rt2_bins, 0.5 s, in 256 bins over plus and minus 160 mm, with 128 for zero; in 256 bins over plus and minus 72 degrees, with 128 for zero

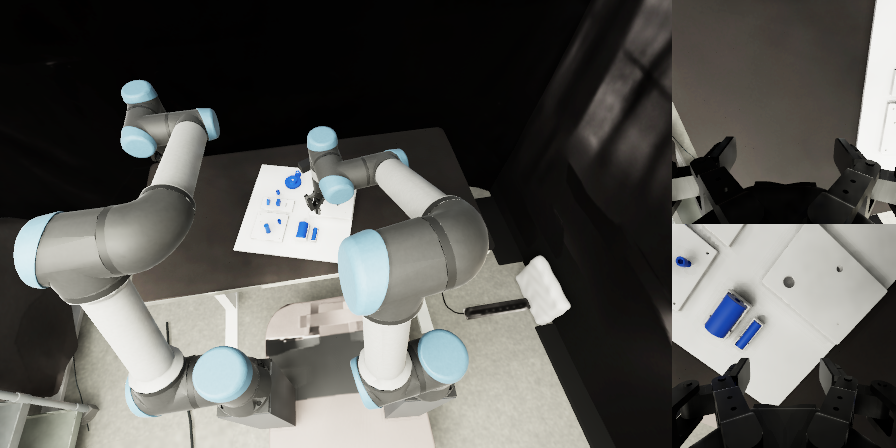R 488 -12 145, 0 0 -100, 46 -89 0, 61. L 620 438 218, 0 0 -100, -21 -98 0, 84. Camera -170 -14 1076, 53 -2 -85, -7 -100 -2

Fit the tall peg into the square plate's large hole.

0 127 45 130 128 128 81 0 128 128 128 128 128 128 2
